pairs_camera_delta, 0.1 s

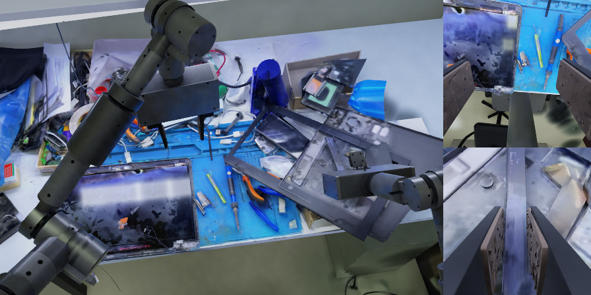R 271 61 917, -7 -3 100, 99 -12 6, 15. L -78 -24 838, 3 58 82, 97 -21 12, 65. Camera 912, 0 -50 -86

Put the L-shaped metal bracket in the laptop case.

R: position x=+1 y=+1 z=+2 rotation rx=+0.2 ry=+0.2 rz=+0.0 grip=+14 | L: position x=+0 y=+0 z=+0 grip=+1
